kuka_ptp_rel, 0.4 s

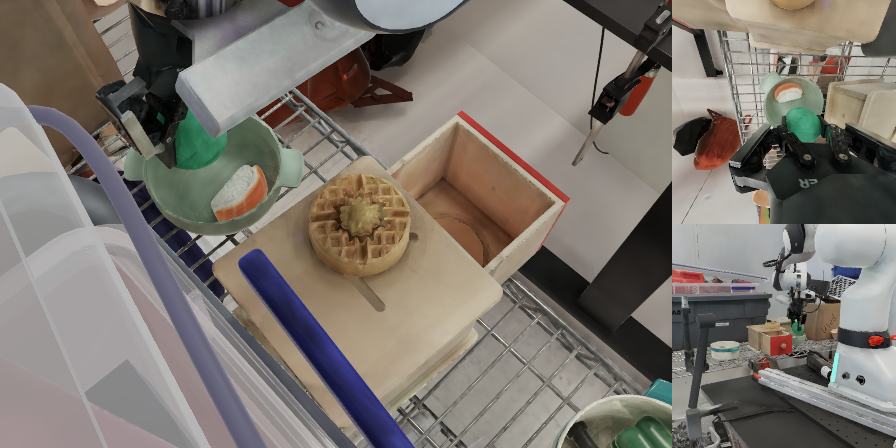R joints -10 64 -18 -64 20 135 57, 752 -295 89, 15 -7 -99, 99 5 14, 54. Camera 877 25 569, -29 -34 -89, -74 67 -1

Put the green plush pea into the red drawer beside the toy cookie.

PTP_REL {A1 -0.66, A2 -7.67, A3 1.91, A4 -6.28, A5 -3.36, A6 -2.36, A7 -15.17}
GRIP(14.0)
